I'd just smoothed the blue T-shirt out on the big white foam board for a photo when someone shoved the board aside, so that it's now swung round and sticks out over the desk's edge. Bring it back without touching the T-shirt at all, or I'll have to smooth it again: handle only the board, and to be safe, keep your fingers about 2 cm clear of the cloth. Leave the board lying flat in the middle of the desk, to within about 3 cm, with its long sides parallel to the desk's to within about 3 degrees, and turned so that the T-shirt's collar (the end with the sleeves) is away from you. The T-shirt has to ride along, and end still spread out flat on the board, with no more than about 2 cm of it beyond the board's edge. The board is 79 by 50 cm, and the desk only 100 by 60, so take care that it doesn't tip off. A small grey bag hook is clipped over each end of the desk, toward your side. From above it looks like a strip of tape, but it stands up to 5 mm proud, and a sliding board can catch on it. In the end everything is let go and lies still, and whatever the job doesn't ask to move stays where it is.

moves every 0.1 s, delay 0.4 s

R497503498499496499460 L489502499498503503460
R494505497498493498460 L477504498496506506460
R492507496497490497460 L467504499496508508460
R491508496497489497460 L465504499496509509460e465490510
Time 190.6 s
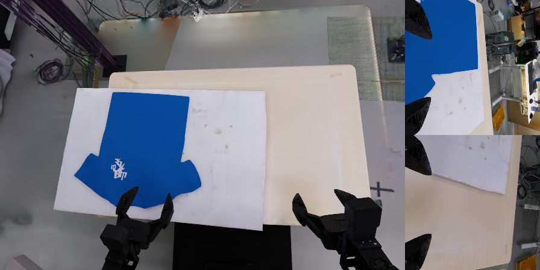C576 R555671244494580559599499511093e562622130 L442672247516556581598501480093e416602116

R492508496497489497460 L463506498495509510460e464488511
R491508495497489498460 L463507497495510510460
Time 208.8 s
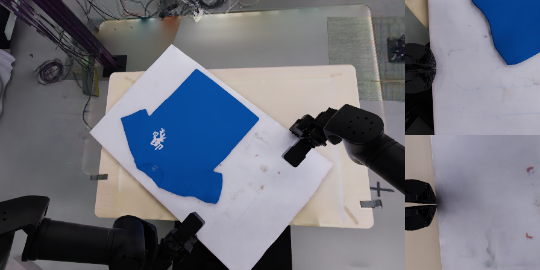C576 R558717292495599515428486568000e592601221 L463717206518598505571490430000e389597219

R498504463493512503500 L472500535504512503500
R495503461494512503500 L473499535504512503500
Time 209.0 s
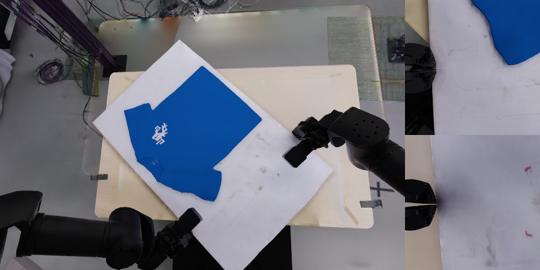C576 R560717288495599513434487574000e595601218 L458717209517599504566492425000e388594221

R494503460494512503500 L475499535503512502500
R491504458494512503500 L476499536503513502500
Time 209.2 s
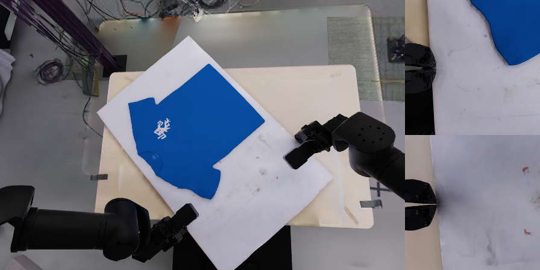C576 R561716284495599510441489580000e598601215 L454717213515599502559493420000e388590223

R488503458494512503500e510508477 L477498537504513502500
R485503457495511504500e508508477 L479498536504513502500
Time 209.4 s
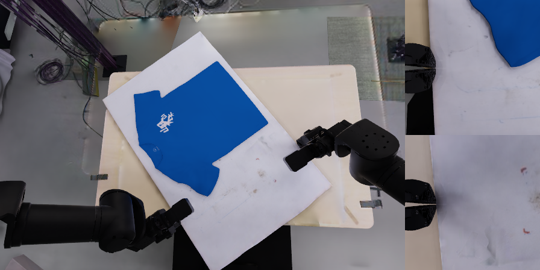C576 R562716278494600508449490586000e601602212 L448717219513599502551495414000e387587224

R483503457496512504500 L481497536503513501500
R481503456495512503500 L482497537503513501500
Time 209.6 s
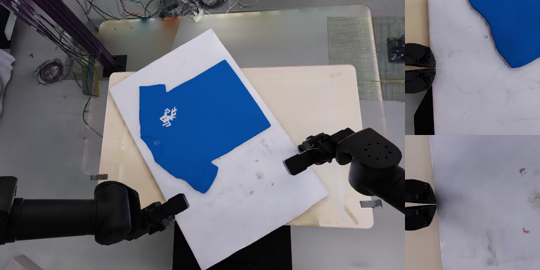C576 R562716273494600506458492590000e603602208 L443718224512599502543496410000e387584225

R478502456495512503500 L483497538503513501500
R476502457496512504500 L486498536503514500500
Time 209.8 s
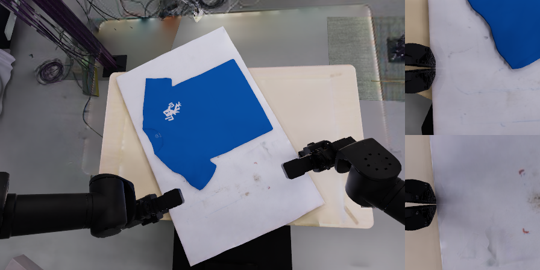C576 R561716267494600505467493594000e605603204 L437718230510599502534498406000e387582227

R474501457496512504500 L488498536503514500500
R472501457495512504500 L490497535503514500500
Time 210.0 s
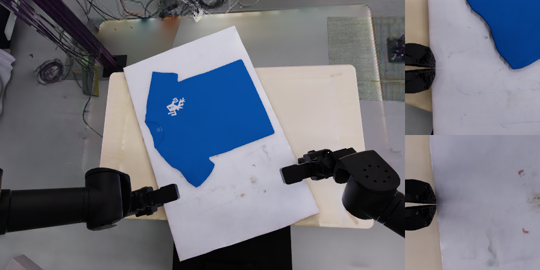C576 R559717260493600505477494597000e606604200 L433718237509600502525500403000e388579228

R469501458496512505500 L491497535503514500500
R466500460496511505500 L492498533502513500500
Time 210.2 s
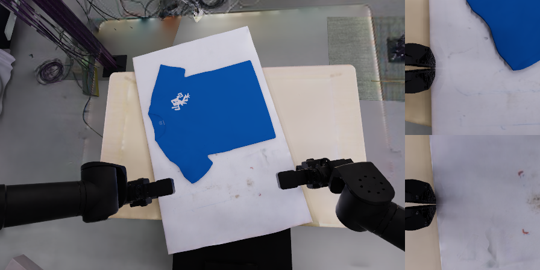C576 R557717254493600504487495599000e607606197 L428718244508600503515501401000e388577229

R465500459496511505500 L495498532502513500500
R464500462497512506500 L497498532502514501500
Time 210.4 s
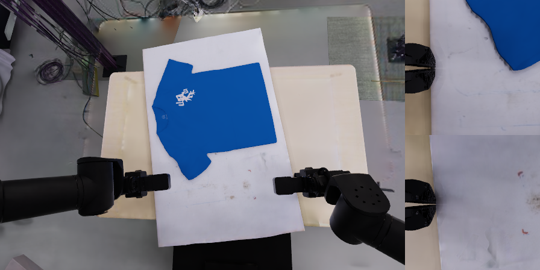C576 R554717247492600503497496600000e607607194 L425718250508600504505503400000e389576231

R463499462496512507500 L499499530502514501500
R463498463496511507500 L502499529502514500500
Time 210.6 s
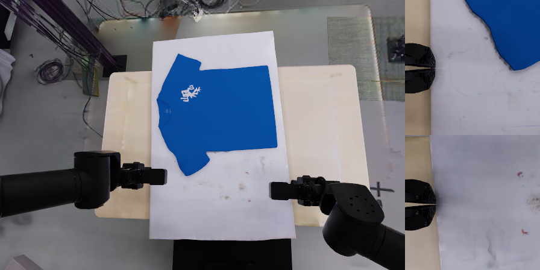C576 R550717241491600503507497600000e606610191 L422718257507600505496505400000e390575232

R462498465497511507500 L503499528501513500500
R461498467497511507500 L505500525501513500500
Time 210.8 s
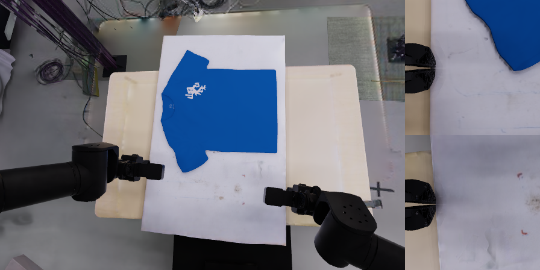C576 R546717235490599503516498599000e604613187 L420718264506600506486506401000e392574233

R461497469497512507500 L507501525502514500500
R460497471498512508500 L509501522502514501500
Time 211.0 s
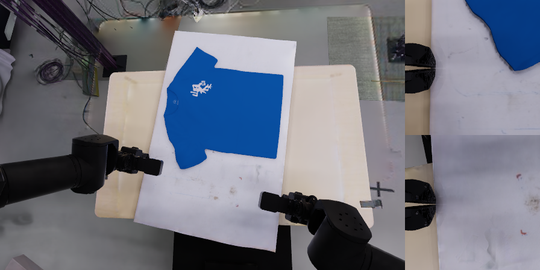C576 R540717229488599503525500597000e601616183 L418717271505600507476508403000e394575235

R460497472499512509500 L510502522502513501500
R461497474499512510500 L513502520501514501500
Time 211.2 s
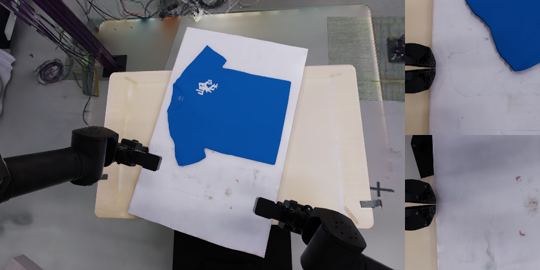C576 R535717224485599503534502594000e598620178 L417717277505600508468509406000e397575237

R460498474499511510500 L514502519502514501500
R461499477500511511500 L516503518502514501500
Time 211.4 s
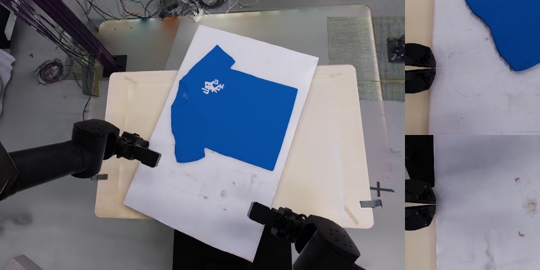C576 R529717218482598504542504591000e594623171 L417717283504599510459511410000e399576238

R460500478500512511500 L517503517502514501500
R463500482502512511500e476495454 L520504516503514501500
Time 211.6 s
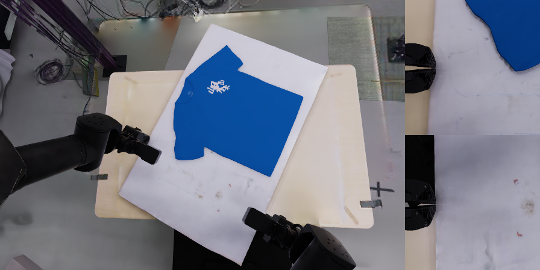C576 R522717214478597506549506587000e589625164 L418717289503599512450512414000e402577239

R462498482503512512500 L521504516504514501500
R463497482503512513500 L524505513504515501500
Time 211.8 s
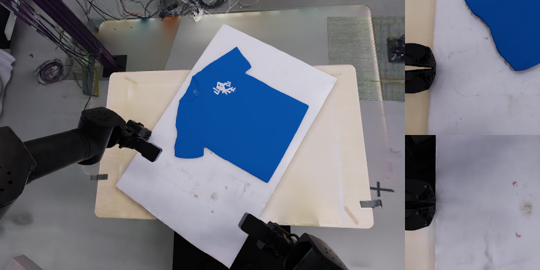C576 R516718209473596508556509583000e585626156 L419717294502599515442513420000e405579241

R464497483503511513500 L524506511504514501500
R479497491502507508500 L518507501501509500500
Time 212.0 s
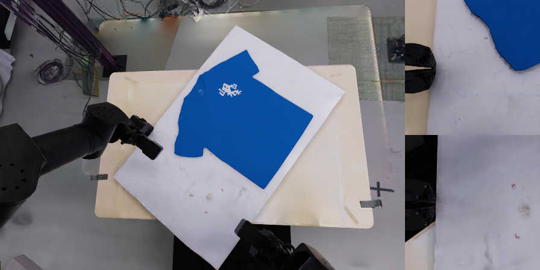C576 R509718205468594511562512578000e580625147 L421717300502598518434515426000e408580242

R482497493503506507500 L518508499501508500500
R481498496505507508500 L518508500503509501500
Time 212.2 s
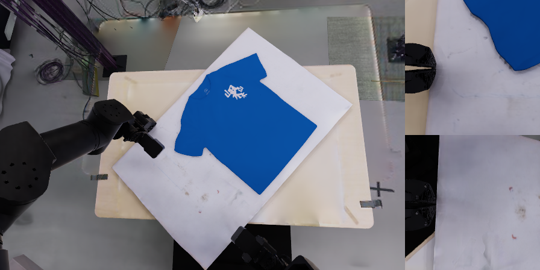C576 R501718202461591517567515573000e576623139 L423716305502597522427517433000e411581243

R478498493504506508500 L520508500503509501500
R486498495503504505500 L516508495500507500500
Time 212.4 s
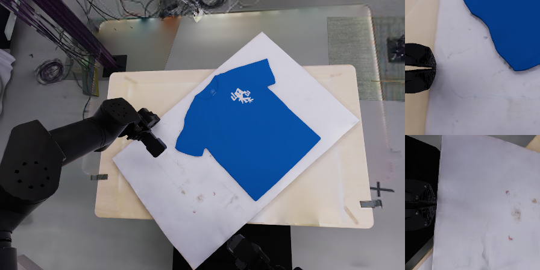C576 R495718199456587521570519569000e573621132 L427716308503597526422518440000e414582243

R488498496503503505500 L515508493500506500500
R488498497503503505500e503498499 L515508493500506500500
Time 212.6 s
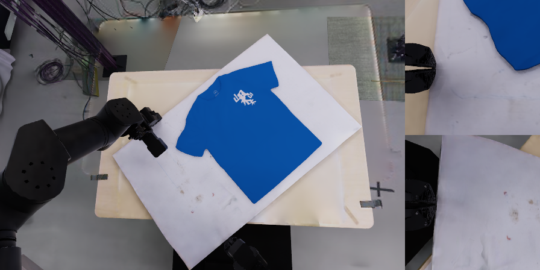C576 R492718198453584526572520567000e572619129 L428717310503596529419519445000e416583244

R488498497502503505500e503500501 L515508493500505499500
R491498499502502504500 L513508492500504499500
